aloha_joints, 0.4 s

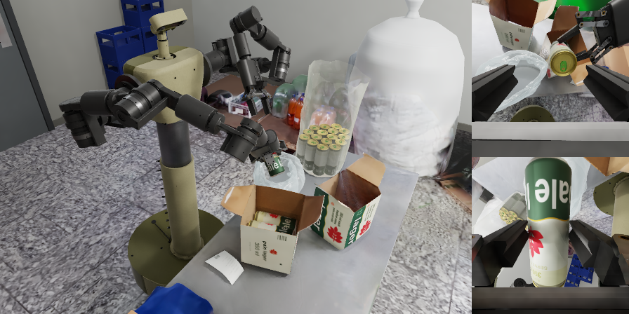R joints 15 92 100 31 35 84 40, 501 -36 340, -18 68 -71, -70 -60 -39, 51. L joints -16 97 -36 -86 111 -107 93, 413 51 436, 54 -31 -78, -9 -95 31, 78. Camera 935 -886 982, -46 68 -56, 83 56 0
[-0.288, 1.695, -0.625, -1.507, 1.946, -1.865, 1.621, 1.00, 0.256, 1.603, 1.737, 0.534, 0.612, 1.473, 0.693, 0.65]

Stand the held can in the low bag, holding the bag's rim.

[-0.298, 1.702, -0.620, -1.496, 1.948, -1.858, 1.624, 1.00, 0.285, 1.594, 1.749, 0.604, 0.634, 1.436, 0.703, 0.52]
